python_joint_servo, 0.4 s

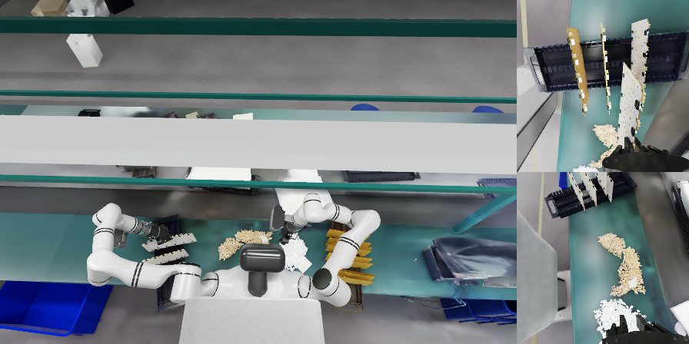R joints 72 65 -99 -113 -70 -104 184, 225 -94 288, 2 25 -97, 100 -10 -1, 22. L joints -1 -24 109 73 39 85 -257, 223 413 240, 10 -42 -90, 98 22 0, 6. Camera -167 -16 1355, 56 3 -82, 4 -100 -1
right.servo_j([1.260, 1.132, -1.725, -1.975, -1.225, -1.808, 3.216])
right.gripper.move(0.022)
left.servo_j([-0.011, -0.427, 1.895, 1.270, 0.680, 1.485, -4.490])
left.gripper.move(0.006)

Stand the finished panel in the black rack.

right.servo_j([1.209, 1.104, -1.694, -1.982, -1.210, -1.822, 3.168])
left.servo_j([-0.011, -0.466, 1.914, 1.139, 0.689, 1.544, -4.438])
left.gripper.move(0.000)
